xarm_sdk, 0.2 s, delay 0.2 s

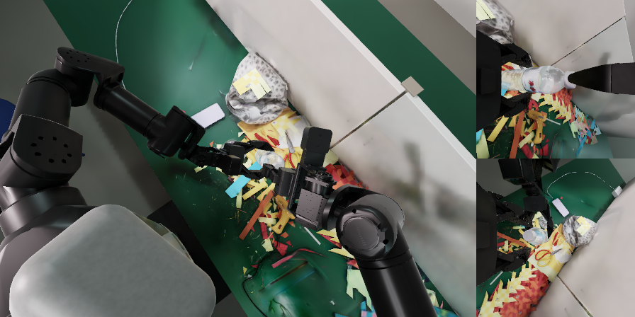R 406 29 274, 19 38 -91, 72 -68 -14, 57. L 426 73 157, 74 -50 -45, -67 -63 -39, 64. Camera 233 -11 940, 14 19 -97, 81 -58 0
right.set_servo_cartesian([405.6, 29.0, 273.6, -171.5, -23.6, 43.1])
right.set_gripper_position(524)
left.set_servo_cartesian([425.9, 73.2, 157.0, -138.9, -53.6, -81.7])
left.set_gripper_position(588)

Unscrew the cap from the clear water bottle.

right.set_servo_cartesian([403.9, 31.2, 272.3, -170.8, -23.5, 43.1])
right.set_gripper_position(0)
left.set_servo_cartesian([426.1, 73.9, 156.0, -139.0, -53.4, -81.6])
left.set_gripper_position(210)
